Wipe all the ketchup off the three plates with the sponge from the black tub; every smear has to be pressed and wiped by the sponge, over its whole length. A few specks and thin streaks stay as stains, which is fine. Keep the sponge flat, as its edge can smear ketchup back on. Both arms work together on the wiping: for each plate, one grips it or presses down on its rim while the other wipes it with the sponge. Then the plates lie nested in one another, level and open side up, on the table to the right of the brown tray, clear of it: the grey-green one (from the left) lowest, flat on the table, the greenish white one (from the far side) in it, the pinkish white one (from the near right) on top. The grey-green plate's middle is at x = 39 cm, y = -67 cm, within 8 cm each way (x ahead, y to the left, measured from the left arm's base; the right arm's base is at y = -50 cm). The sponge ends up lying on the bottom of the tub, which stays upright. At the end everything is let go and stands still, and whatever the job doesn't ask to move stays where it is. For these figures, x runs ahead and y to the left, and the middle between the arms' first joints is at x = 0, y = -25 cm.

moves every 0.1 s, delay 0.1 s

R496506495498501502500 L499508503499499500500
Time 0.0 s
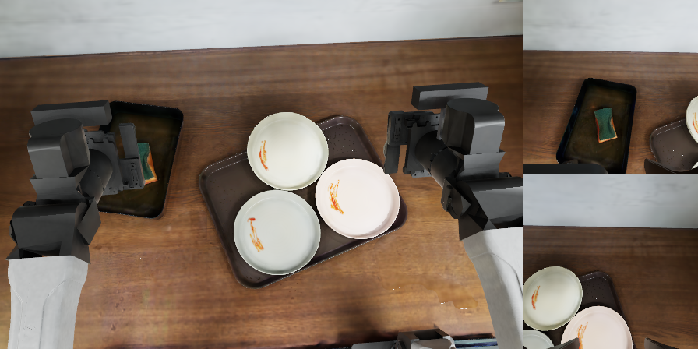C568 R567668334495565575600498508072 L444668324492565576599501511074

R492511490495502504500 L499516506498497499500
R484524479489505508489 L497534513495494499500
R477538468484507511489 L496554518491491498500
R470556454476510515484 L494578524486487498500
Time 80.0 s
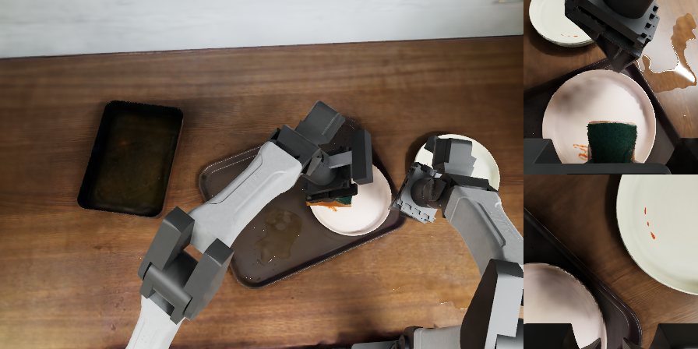C568 R578722324494594535588521457024 L541712329563578497497498400037

R492488493504499510500
R491494492502498508500
R492497492501498506500
R494497493501499505500
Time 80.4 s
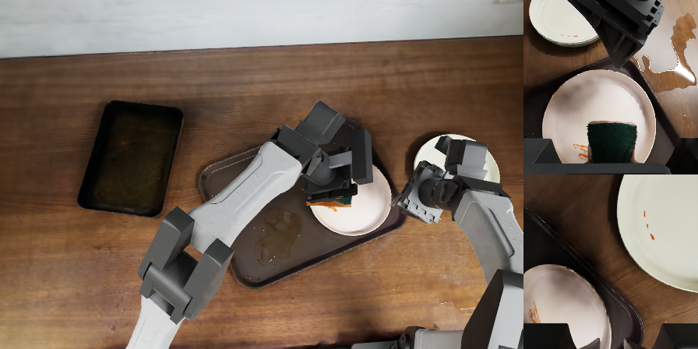C568 R578719324489592538586528457026 L541712329563578497497498400037

R496497493501499504500
R496498493501499503500
R496498494502499503500
R497498494502499503500
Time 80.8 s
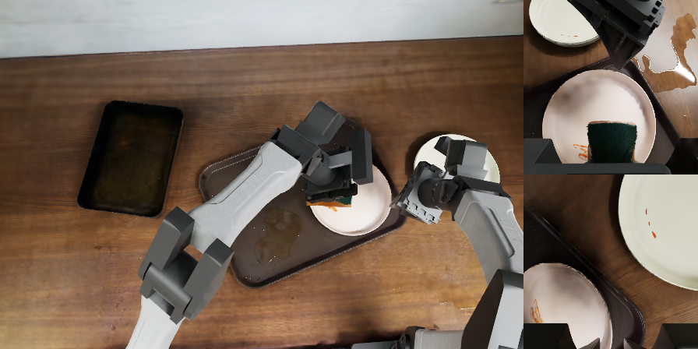C568 R577719323488592537586529457026 L541712329563578497497498400037

R497497494502499503500
R497497494502499503500
R497497494502499503500
R497498494502499503500
R497498494502499503500
R497498495502499503500
R497498496
R497499496
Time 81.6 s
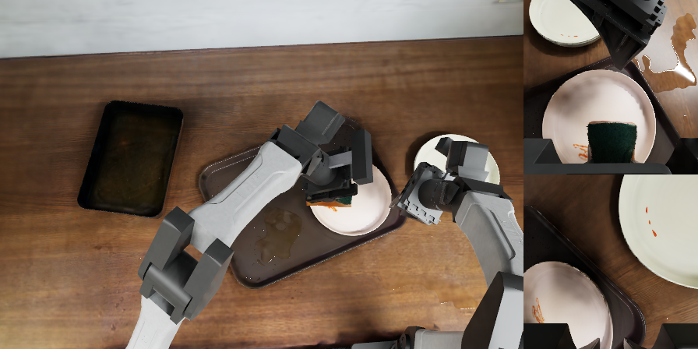C568 R577719323487592538585530457026 L541712329563578497497498400037

R498499496
R498499496
R498499496
R498499496
R498499496
R499499497
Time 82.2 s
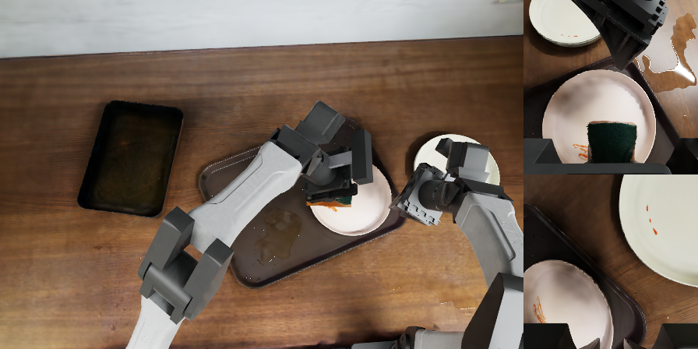C568 R577719322486591538585531457026 L541712329563578497497498400037

R499499500
hold
hold
hold
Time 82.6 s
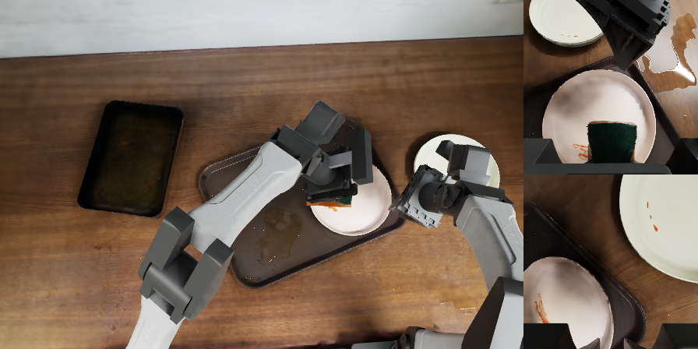C568 R576719322485591538585532458026 L541712329563578497497498400037

R499502502
R498505503
R498506503
R498507506
R498508508
R499508509
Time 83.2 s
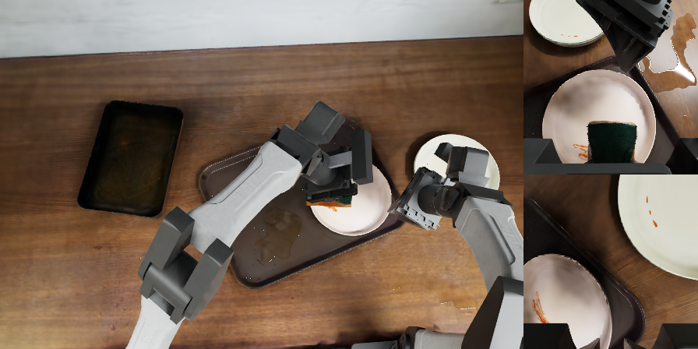C568 R576720321485591538585532458026 L541712329563578497497498400037

R498511508
R496513507
R496514506
R495515506
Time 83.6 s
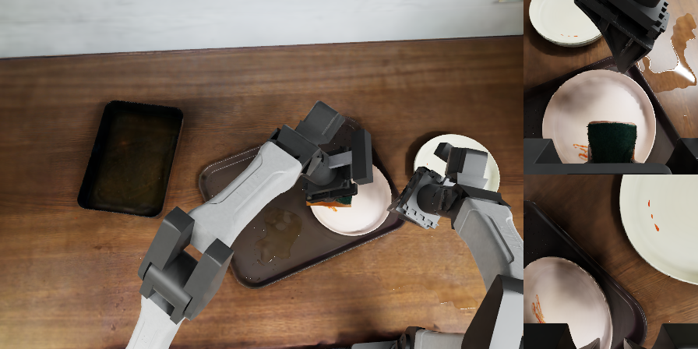C568 R576721322485591539585532459026 L541712329563578497497498400037

R496514507
R496513507
R496514507
R495515507
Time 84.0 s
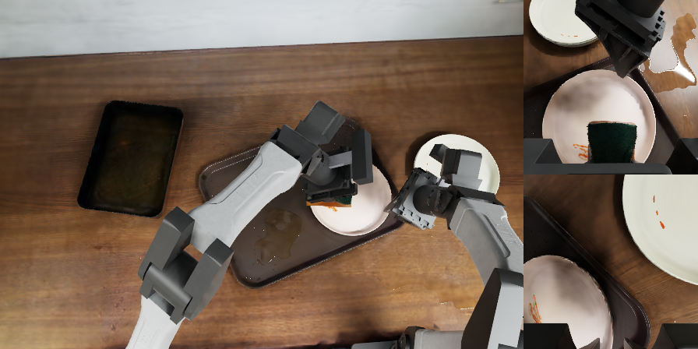C568 R575723322484591539585533459026 L541712329563578497497498400036

R496515507
R496515506
R497514507
R497514506
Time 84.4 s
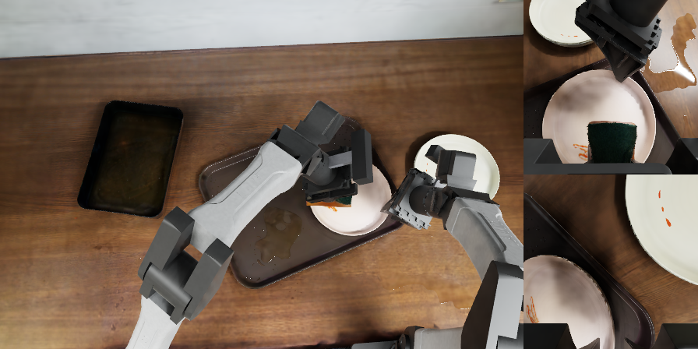C568 R574725323484591539585533460026 L541712329563578497497498400036

R497513506
R498513506
R498514506
R498514505
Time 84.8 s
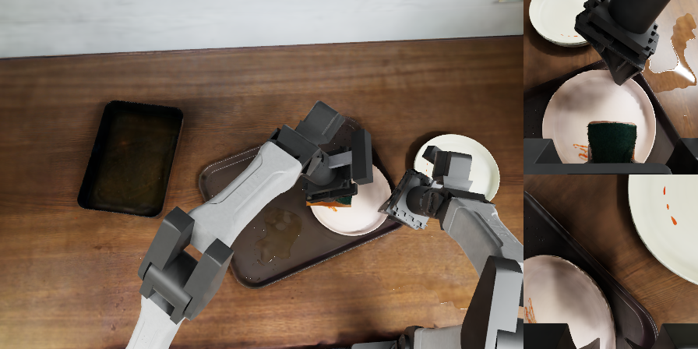C568 R573727323483590539585533460026 L541712329563578497497498400036

R498514505499502498500
R498514505499502498500
R499514506499502498500
R500514505499503498500
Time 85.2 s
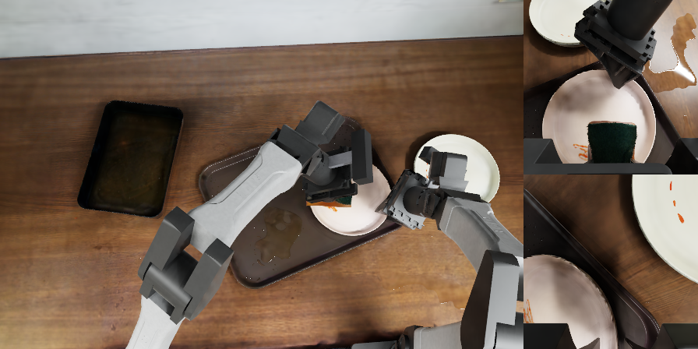C568 R572729323483590539585534460026 L541712329563578497497498400036

R500500500500500500500
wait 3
R499500500
R500499500
R500499500500500500474
R500499500500500500474
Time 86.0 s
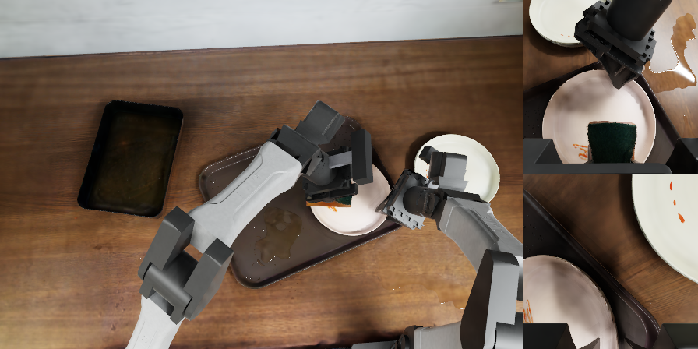C568 R572729323483590539585534460021 L541712329563578497497498400036

R499499500500500500485
hold
hold
hold
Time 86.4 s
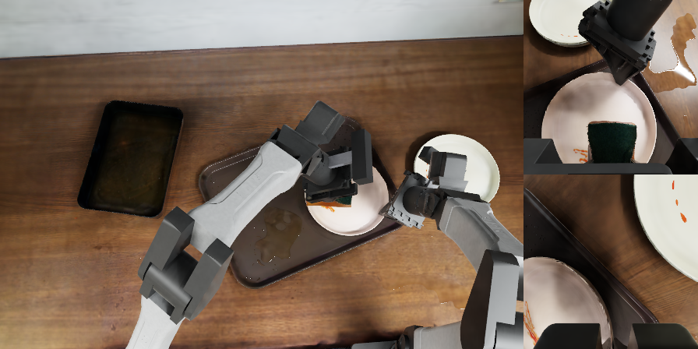C568 R572729324482590539585534460002 L541712329563578497497498400036

R502499499497500493498
R503500499493500487498
R503500499492501485498
R506499500492502484498
R509501500494503488497
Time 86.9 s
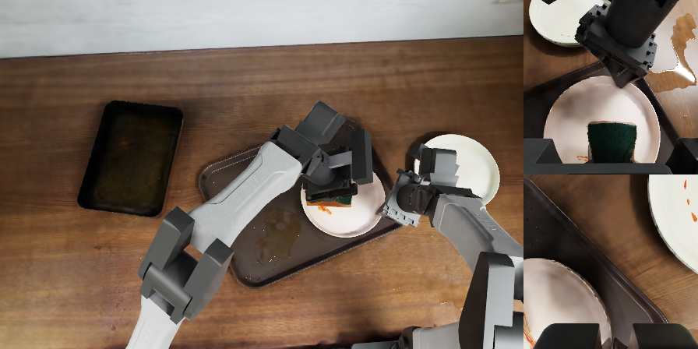C568 R570728323487592537588528462003 L541712329563578497497498400036

R510503499495504491497
R510504498495504493497
R510504498496504493497
R510504499496503493497
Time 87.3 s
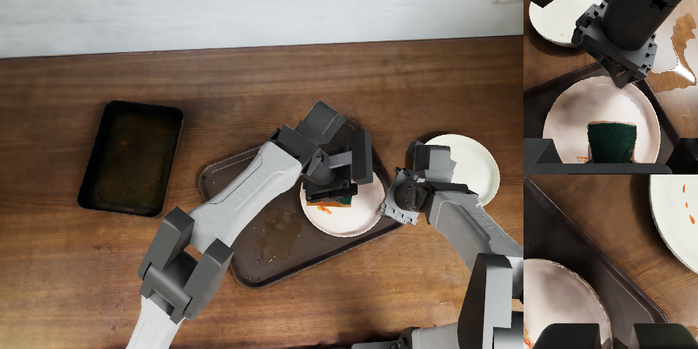C568 R570728324490593535589524461003 L541712329563578497497498400036

R510504499496503493497
R510504499496503493497
R510504499496503494497
R509503500496503494497
R509503500496503494497
R509503500496503494497
R509504500496503494497
R509504500497503494497
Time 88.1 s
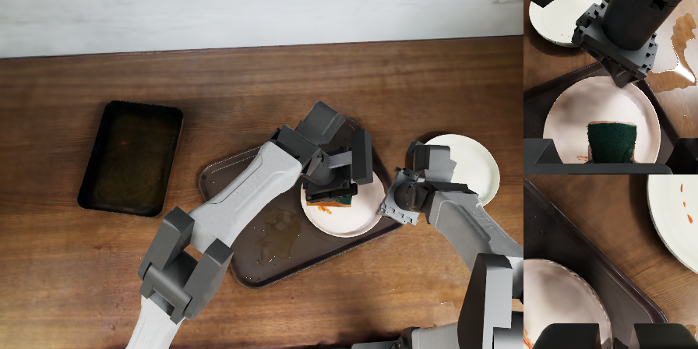C568 R570727323491593535589523461003 L541712329563578497497498400036

R508504500497502495497
R507505499497502495497
R507505499497502495497
R507505499497502495497
R507505499497502495497
R507505499497502496497
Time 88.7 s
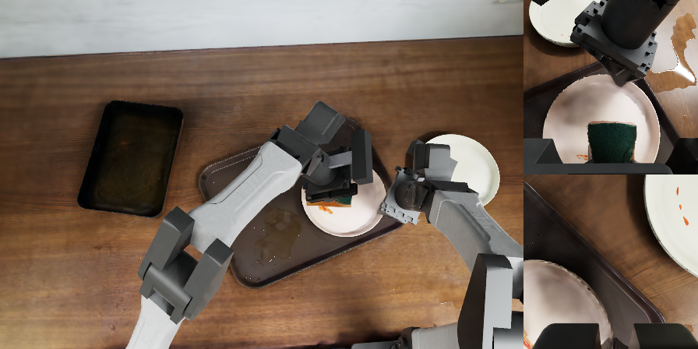C568 R571727324493594535589521460003 L541712329563578497497498400036

R506505499497502496497
R505504499498501497497
R505504499498501497497
R505504499498501497497
R505504499498501497497
R505504500498501497497
R505504499498501497497 L505504499
R505504500498501497497 L510510497
R505504500498501497497 L516522496
R505504500498501497497 L522533495
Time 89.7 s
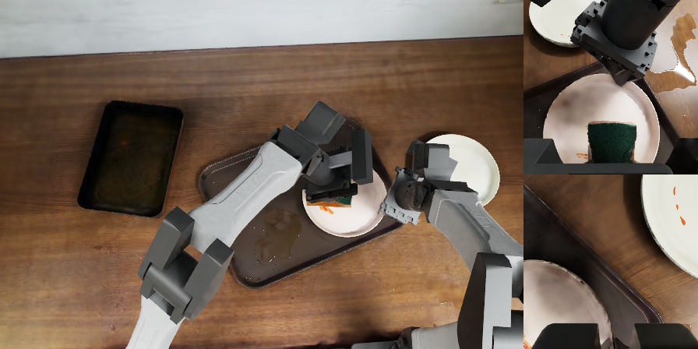C568 R571728323494594534589520460004 L541712329563577497497498400036

R505504500498501497497 L521544496
R505504499498501497497 L517553498
R504503499498501498496 L510553502499497502490
R503501500 L506549505499497502490
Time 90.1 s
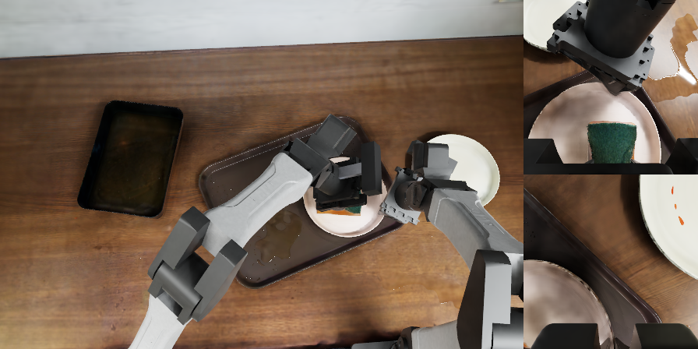C568 R572728323495594533589519459004 L547719326564576495495498400036

R502501500 L501546504498497504490
R502501500 L496547501497498505490
R502501499 L491550497495498507490
R502501500 L487554494493498508490
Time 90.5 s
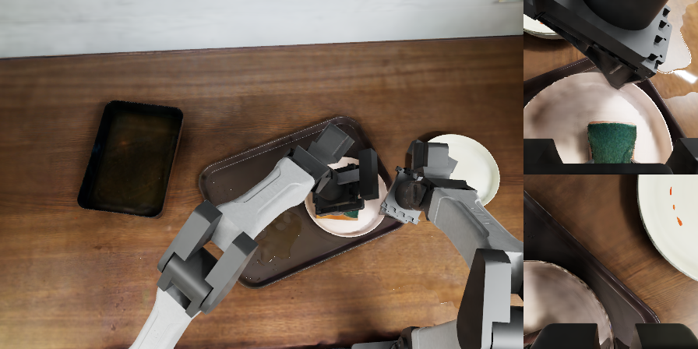C568 R572728323496594532589518459004 L547727326564577495496497400036

L486553494493498509490
L486551492493498509490
L484549496494498510490
L482548501495498510490
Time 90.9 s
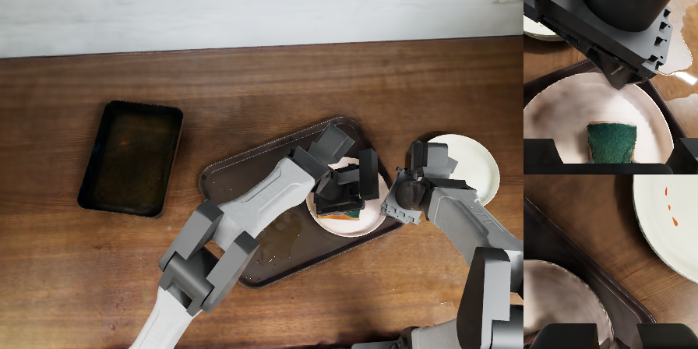C568 R573729323497595532589516458005 L548727326565576494495497400036

R498499500 L482545512497498509490
R498499500 L483540521498498509490
R498499500 L484537527499498509490
R498500499 L483534530500498509490
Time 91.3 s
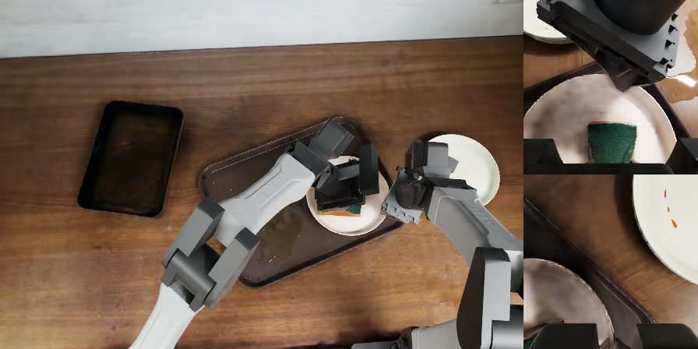C568 R573728324498595532589516458005 L549727329566575494495496400036

R497501497 L483535530500498509490
R497502495 L483534530500498509490
R497502494 L484535526499498510490
R497502494 L484536518497498510490
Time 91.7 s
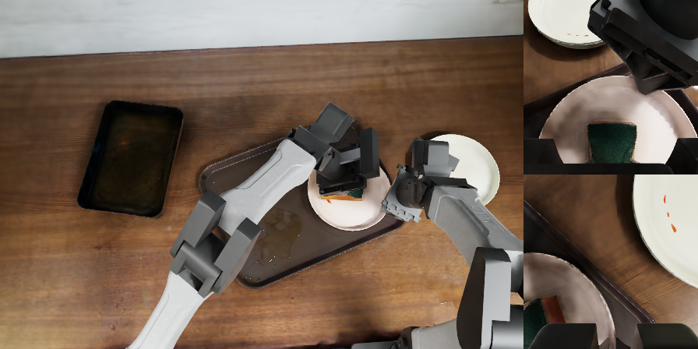C568 R573728325498594533589517457005 L550727338567574496495499400036

R498502494 L485536509496499511490
R497502495 L484536505496499510490
R497502494 L482536492495499510490
R497502494 L481535480494498509490
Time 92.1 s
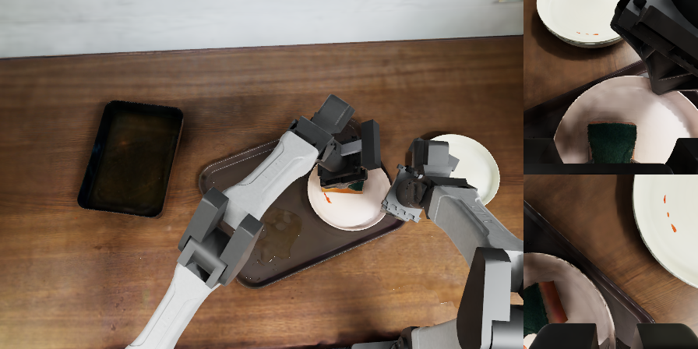C568 R573728325498594533589517457005 L551727342566575495495498400036

R497502495 L478535466492498509490
R497502495 L476534452489498510490
R498502495 L475532450488498511490
R498502497 L478532450488498511490
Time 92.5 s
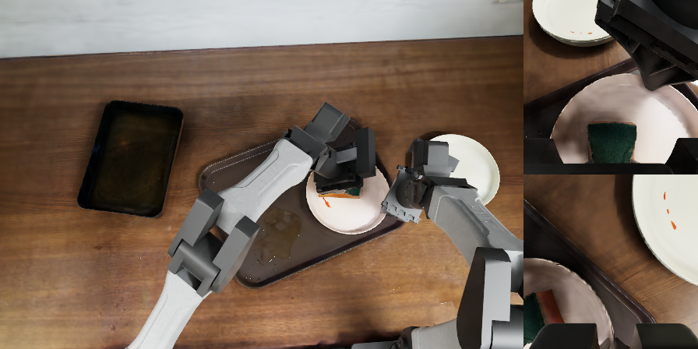C568 R573728324498595532589516457005 L549727338568574497495501400036

R498501499 L482533451489497512490
R498501501 L485533450489497512490
R498501503 L488532452488497512490
R498500504503499501495 L490532453488497512490
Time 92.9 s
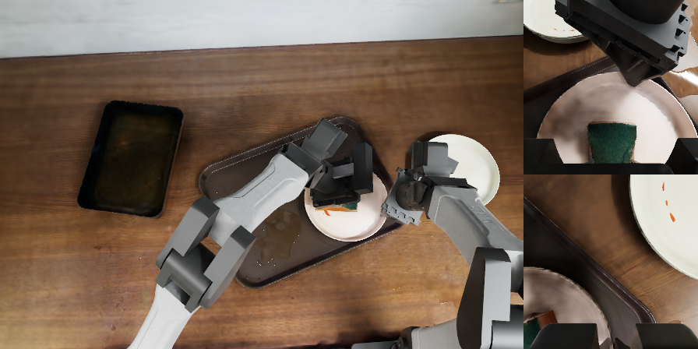C568 R573728322498595530589515457005 L547727330567574498495501400036

R498500504503499501495 L490532459487497511490
R498500504503499501495 L489531462487498511490
R498500504503499501495 L488531477489498511490
R498500504503499501495 L486531490491499511490
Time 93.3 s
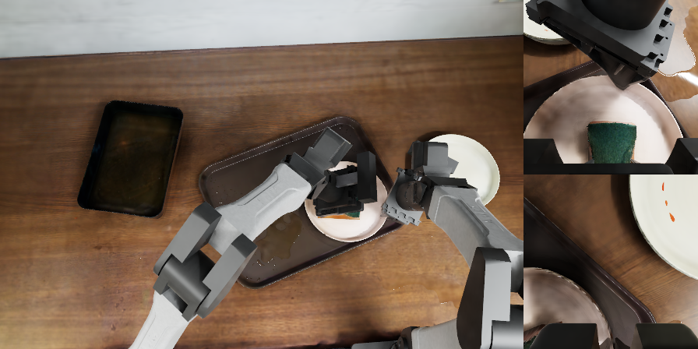C568 R573728322498595530589515457005 L548727327567574498496501400036

R498500504503499501495 L485530504493499511490
R498500504503499501495 L484531517495499510490
R498500504 L484531522496499509490
R498501502 L482532524496499509490
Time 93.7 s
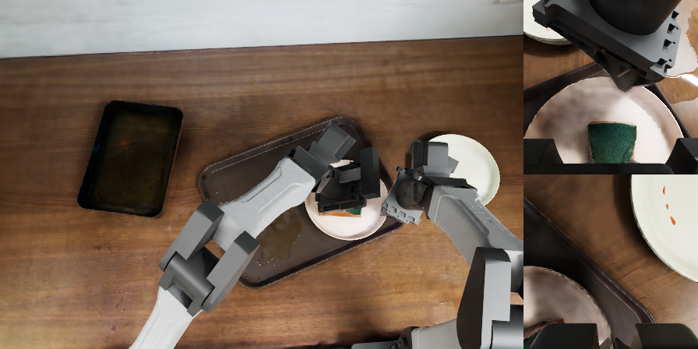C568 R573728323498595531589516458005 L549727329566575497496500400035

R499501498 L481533524496499509490
R499502495 L482533523496499509490
R499502494 L482534513495499509490
R499502494 L484534509495499509490
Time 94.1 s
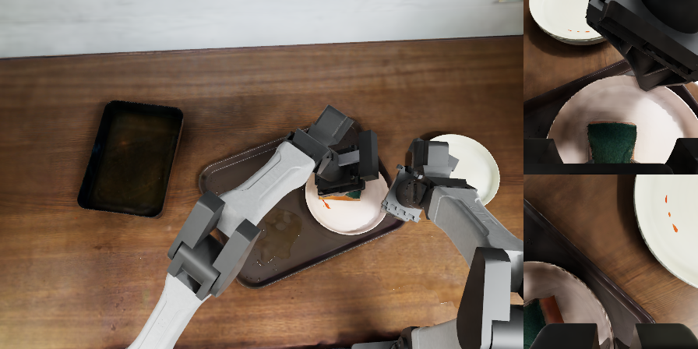C568 R573728325498594534589517458005 L549727338566575498496501400035

R499502494 L486534508495499509490
R499502494 L487534509495499509490
R499501493 L487534508496499508490
R499502492497500501496 L485534500495499508490
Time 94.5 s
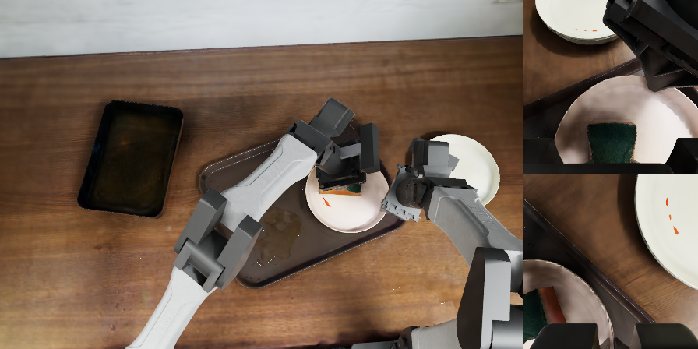C568 R573728325498594535589517458005 L550727341565576497496500400035

R499502491497500501496 L484534495495499508490
R498502491497500501496 L484534492494499508490
R498502491497500501496 L484534490494499508490
R498502491496500501496 L484535488493499508490
R499502491496500501496 L484534485493499508490
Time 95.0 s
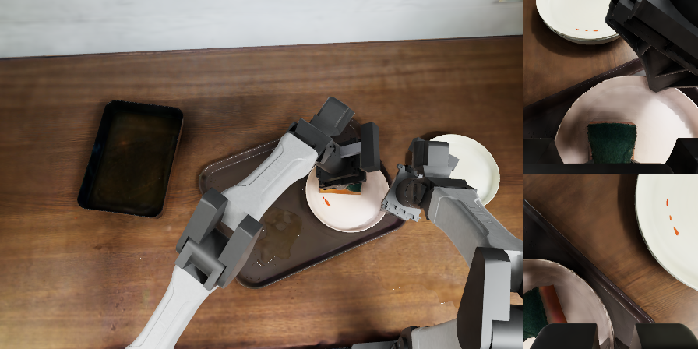C568 R573728325498594535589518458005 L550727341565576497496499400035

R499501491496500501496 L484533483493499508490
R499501491496500501496 L484533484492499508490
R498501491496500501496 L484533484492499509490
R498501491496500501496 L483532484491499509490
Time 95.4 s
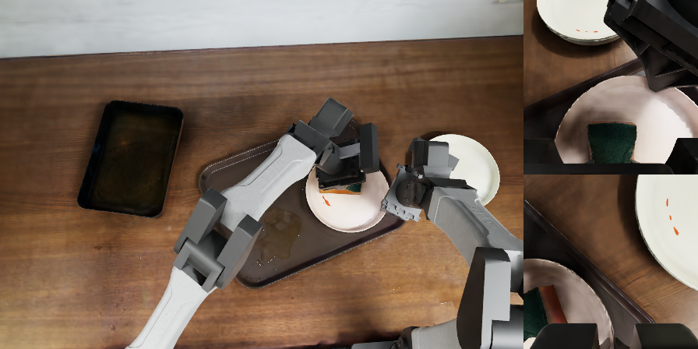C568 R573728325498594535589518458005 L550727341566575498496501400035

R499501491496500501496 L483532484491499509490
R499502491496500501496 L500500500500500500490
R499501491497500501496
R498501491497500501496
R498501491496500501496 L499502500
R499501491496500501496 L499502500
R499501491496500501496 L499502500
R499501491497500501496 L499502499
R498501491496500501496 L499502500
R498501491496500501496 L499502499
R498501491497500501496 L499502499
R499501491497500501496
R499502491496500501496 L499502500
R499501491496500501496 L499502499
R498501491496500501496
R498501491497500501496 L499502499
R499501491497500501496 L499502500
R499501492497500501496 L499502500
R499502491496500501496 L499502500
R498501491496500501496 L499502499
R498501492497500501496 L499502499
R499501491496500501496
R499501491496500501496
R499501491497500501496
R498501491497500501496 L499502499
R498501491496500501496 L499502499
R499501491496500501496
R499501491496500501496
R499501491497500501496
R498501491497500501496
R498502491496500501496 L500492500500497501490
R498502491496500501496 L501483500499495501490
R499501491496500501496 L496462501499489501490
R499501491497500501496 L489442503500483501490
R499501491497500501496 L466436507501477501490
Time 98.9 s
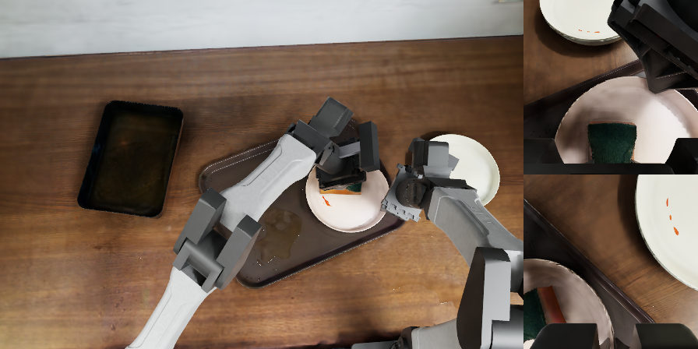C568 R573728325498594535589518458004 L549726340565576498500498400035

R498501491496500501496 L447436511503473500490
R498501491496500501496 L429451515503472499490
R499501491496500501496 L421468526505471499490
R498493492497500501496 L419480529505471499490
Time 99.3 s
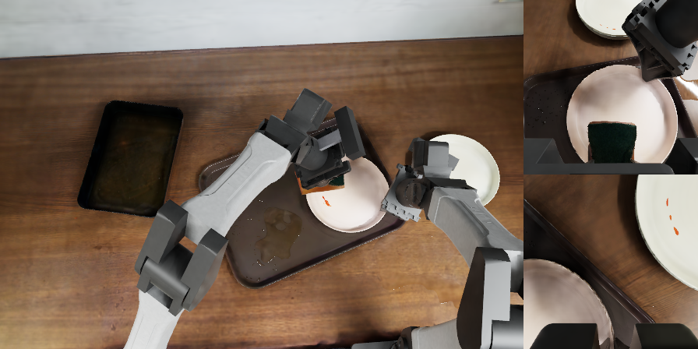C568 R573728325498594535589518458004 L533711338562578510522495403035

R497485493497500501496 L422484527506472499490
R494472494500501507496 L427481525507474498490
R492459496503502514496 L429476525509475498490
R492443499506502518496 L428473527510476498490
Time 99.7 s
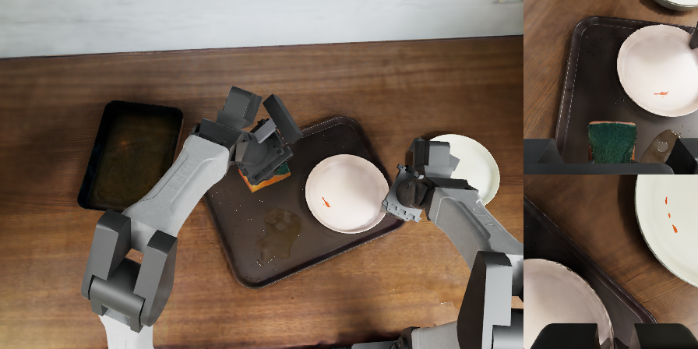C568 R572726325496594535589519459003 L504712340554580524549493413035

R493432501506503519500 L425474527509476499490
R515443504504502515500 L423477525508476500490
R536457506502501511500 L422480522507475501490
R555476503500500508498 L421481520506476501490
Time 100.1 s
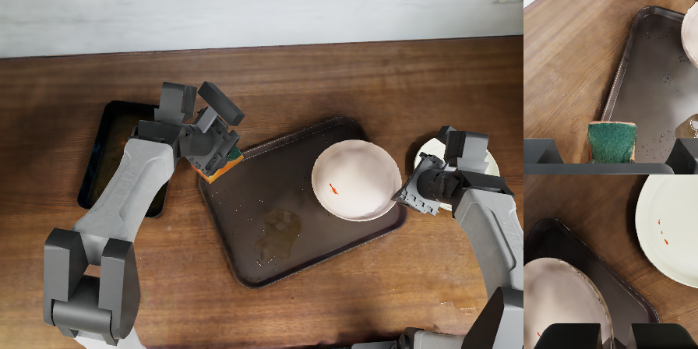C568 R577710327487589543584533456002 L479708345546580539570495428035

R561489501497498506498 L421481519506476501490
R559495501497496506498 L420484518506476502490
R558494503498495506498 L420487517505475502490
R559491506500495505498 L432501516506482502490
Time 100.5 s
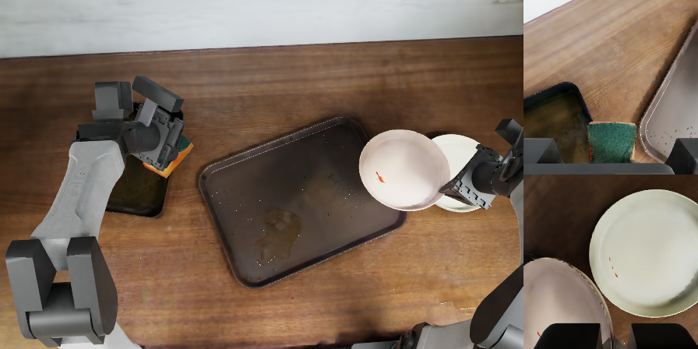C568 R600708330488590543580534451002 L453707347534580549586495449035

R560490507500496505498 L443514517506489502490
R560491507500496505498 L462521518506495502490
R559492506500497506498 L476528515504500502490
R550501503500497506498 L489523512502502501490
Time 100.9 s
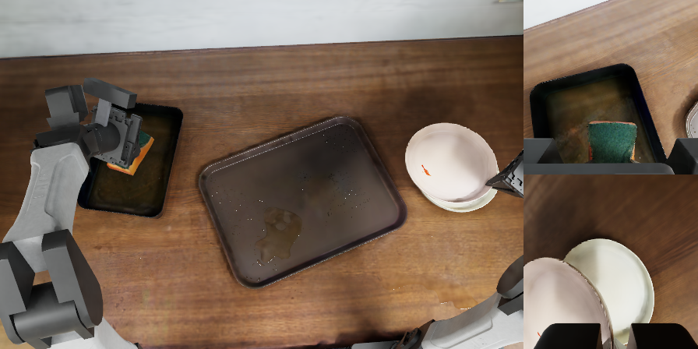C568 R625707334489589543580534451002 L435710349525579556593497462035

R541510501500497506498 L495512511503503501490
R518517498499497507498 L498503513505503501490
R502519498499497508498 L499501513505502501490
R493510498500498507498 L500501512504502500490
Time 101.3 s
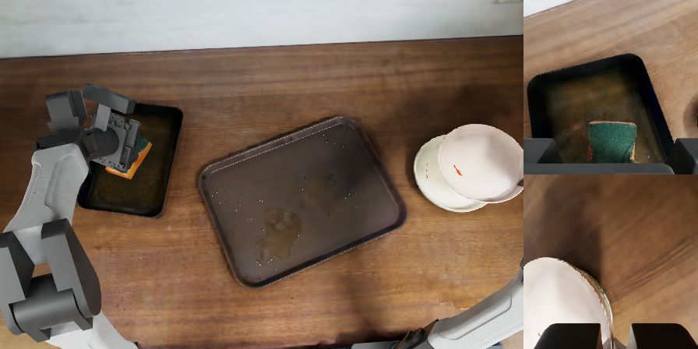C568 R641711335489590543580534451002 L434714349525580555592498462035

R492502500501498506498 L500501511504502500490
R491500501501499506498 L500502510503502500490
R491500501501499506498 L500502510503502500490
R492500501501499505498 L500502510503502500490
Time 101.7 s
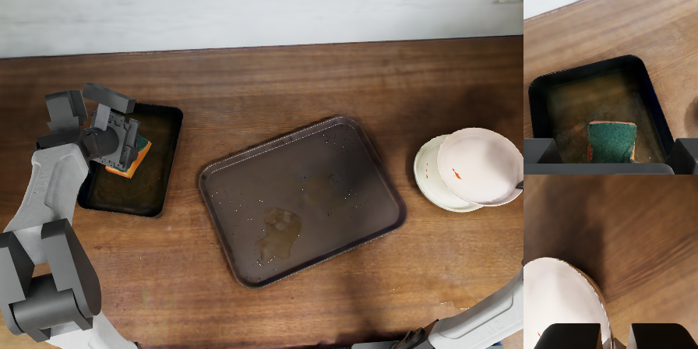C568 R641713334487590542580534451002 L433714349524580555592498462035

R492500500501499505498 L500502510504502500490
R492500500501500505498 L500502510503502500490
R492500500501500506498 L500502509503502500490
R492500500501500506498 L500503507
R492500500501500505498 L500502507
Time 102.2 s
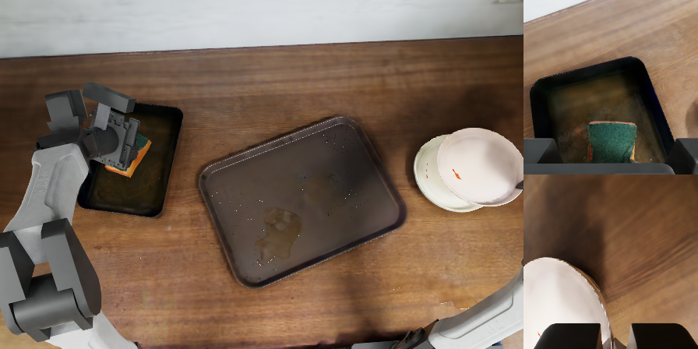C568 R641713334487590542581534452002 L433714350524579556592499461035

R492500501501500505498 L500502507
R492500501501500505498 L501502507
R493500500501500505498 L501502507
R493500500501500505498 L501502507
R493500500501500505498 L500502507
R492500501501500505498 L500502507
R492500501501500505498 L500502507
R493500500500500505498 L500501506
R493500500500500505498 L500500506
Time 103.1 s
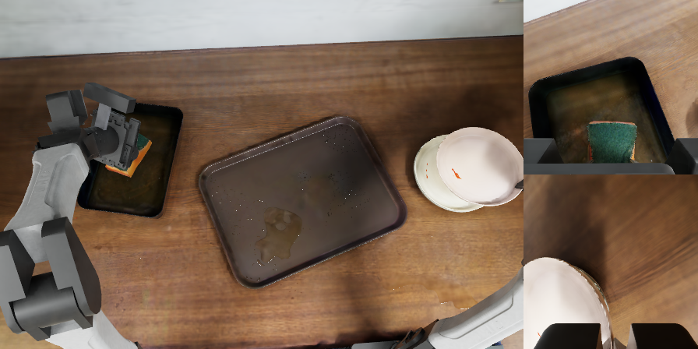C568 R641713334487589543580535452002 L433714350525579556592499461035

R494500500500500505498 L500500506
R494500500500500505498 L500501506
R494500500500500504498 L500500506
R494500500500500504498 L500500506
R494500499500500504498 L500500506
R494500499500500504498 L500501505
R493504499496500498498 L500507505
R493508498492500491498 L499513505
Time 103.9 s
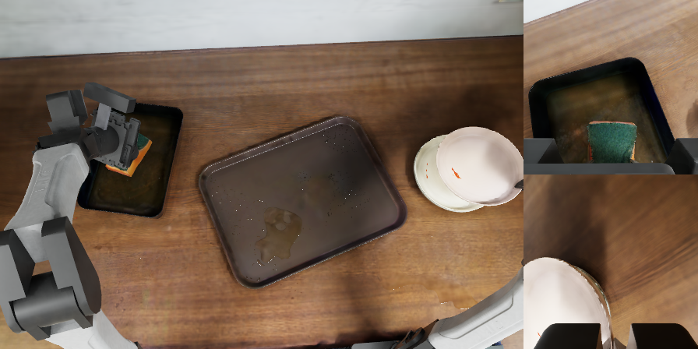C568 R641713335486589543580535452002 L433714350525579556592499461035

R494511497487500483498 L500520504
R497508499485501475498 L500525501
R504498502489502474498 L500527501
R512491502493503474498 L500525502
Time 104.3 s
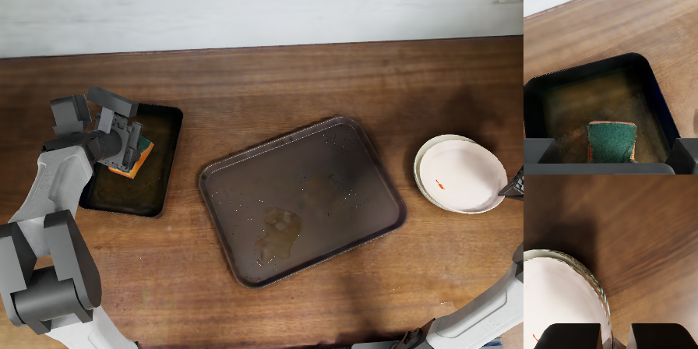C568 R635721333493596529585520452002 L433720351525579556592499461035

R514489501496504481498 L500522504
R511491500498505487498 L500519505
R504493502499505490497 L499512505
R497494505499504492497 L499507504
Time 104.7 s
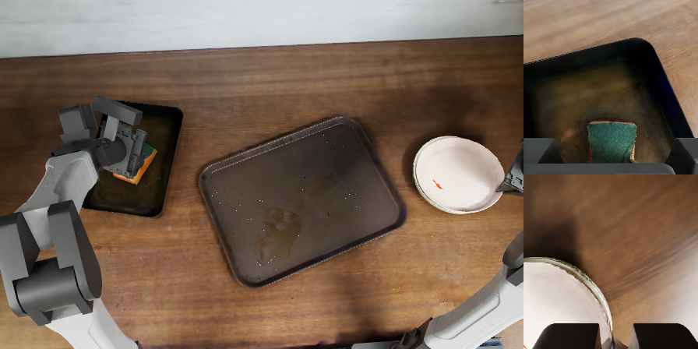C568 R635721335506597526587508452003 L434727351525579556592498461035

R492493508500503493497 L499505502
R490492510500502495497 L500505500
R495495506504503500496 L501505500500500500534
R500498503507503506496 L501505499500500500534
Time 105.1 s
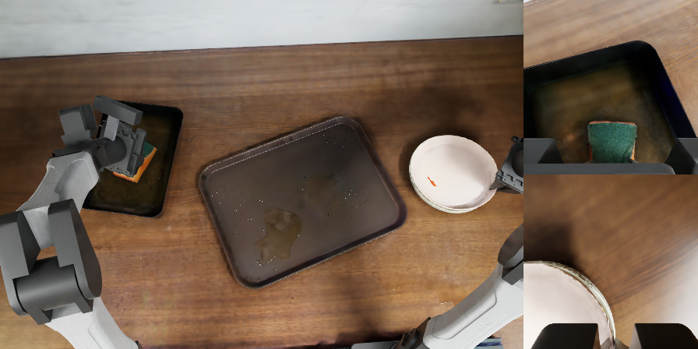C568 R632722336508597524587505451004 L433727352525578558592500460035

R504501500509503509496 L501505499499500500532
R503502501510503512496 L500505499499500500510
R503501502508502509496 L500505499
R502500503505501505497 L500505498
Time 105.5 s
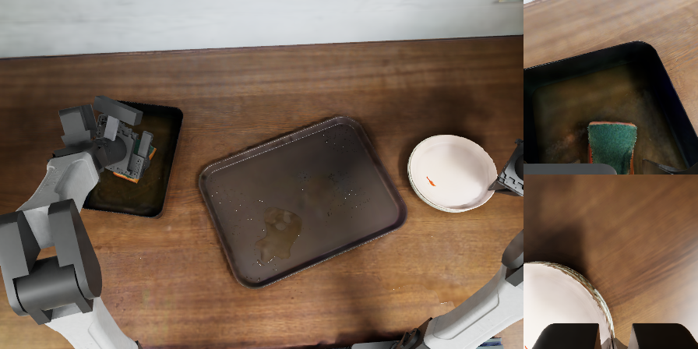C568 R632722336501595530585515450003 L433727352525578558592500460068

R501501503503500502518 L500498498
R501502503502500501518 L500490499
R501501503502500501516 L500474498
R501502502 L500458498
